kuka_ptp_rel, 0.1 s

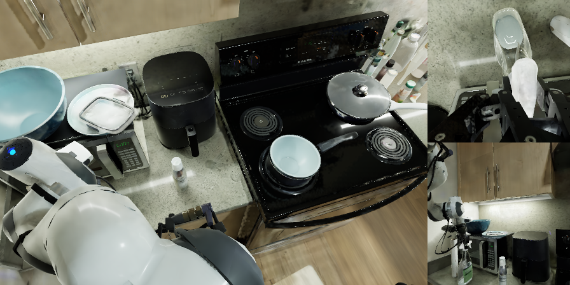R joints 9 13 12 -116 -14 138 50, 596 207 243, 19 -5 -98, 31 95 1, 32. Camera 146 -1 1007, 48 -23 -84, -43 -90 0

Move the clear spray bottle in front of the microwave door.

PTP_REL {A1 0.07, A2 0.01, A3 -0.09, A4 0.01, A5 0.03, A6 0.01, A7 -0.03}
GRIP(0.0)
